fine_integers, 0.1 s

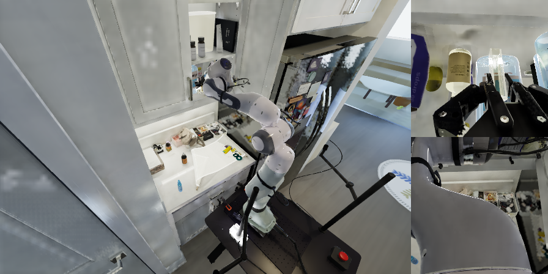R 692 -88 605, 76 -7 -64, 9 100 1, 23. Camera -170 600 1099, 56 -49 -66, -66 -75 0
69157,-8837,60537,1126,22648,-389,2250

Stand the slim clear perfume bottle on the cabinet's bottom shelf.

69987,-9532,59006,1138,22854,-494,18
